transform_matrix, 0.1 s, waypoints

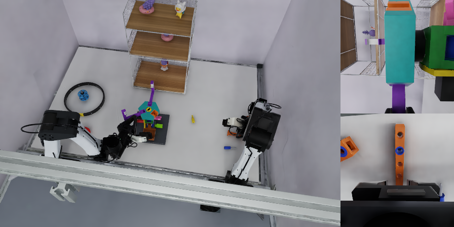R 292 -429 19, 3 26 -97, -100 7 -1, 34. L 214 68 165, 97 -23 3, 2 -1 -100, 12. Camera -390 -180 1202, 53 7 -84, 15 -99 1
right matrix: -0.069 -0.997 0.028 0.292 -0.963 0.074 0.258 -0.429 -0.259 -0.009 -0.966 0.019; gripper: 0.034
left matrix: -0.234 0.024 0.972 0.214 -0.972 -0.008 -0.234 0.068 0.002 -1.000 0.025 0.165; gripper: 0.012

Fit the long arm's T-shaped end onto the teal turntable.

right matrix: -0.070 -0.997 0.026 0.292 -0.963 0.074 0.258 -0.429 -0.259 -0.007 -0.966 0.018
left matrix: -0.233 0.023 0.972 0.214 -0.973 -0.008 -0.233 0.067 0.003 -1.000 0.025 0.165; gripper: 0.000
